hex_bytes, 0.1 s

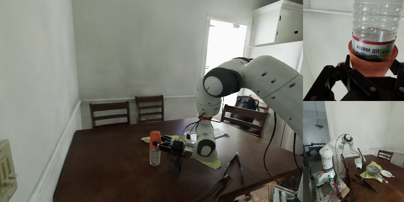R 28 402 799, -97 -17 17, -18 2 -98, 70. Camera 556, 1 21 98, 100 -3 0

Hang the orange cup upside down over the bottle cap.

8007FE8067F980380E015
